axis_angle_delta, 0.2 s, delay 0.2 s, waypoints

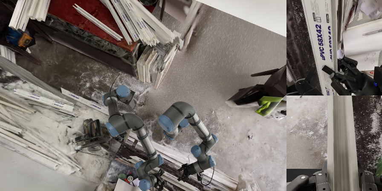R 503 344 142, -21 49 -84, 97 -1 -25, 43. L 432 443 230, 75 -43 -50, 55 0 83, 87. Camera 194 2 1518, -18 -9 -98, -45 89 0

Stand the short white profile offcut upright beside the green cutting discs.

right position: 1.0 0.4 -4.2; rotation: 0.01 -1.00 0.00 12.1; gripper: 0.3
left position: -1.4 3.4 4.0; rotation: 0.00 1.00 0.00 8.6; gripper: 8.8
